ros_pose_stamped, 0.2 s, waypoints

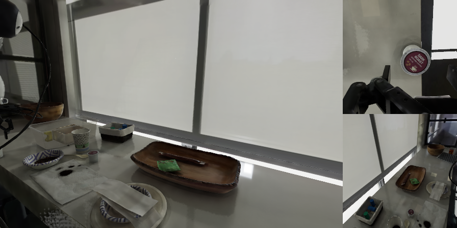R 231 631 83, 0 0 -100, -100 7 0, 81. Camera 1 -468 407, 85 49 -21, 50 -86 3
pose: {position: {x: 0.2311, y: 0.6309, z: 0.0834}, orientation: {x: 0.681, y: -0.732, z: -0.001, w: 0.002}}
gripper: {position: 0.0813}

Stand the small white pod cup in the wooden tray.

pose: {position: {x: 0.2303, y: 0.6323, z: 0.0624}, orientation: {x: 0.682, y: -0.732, z: -0.001, w: 0.001}}
gripper: {position: 0.0818}
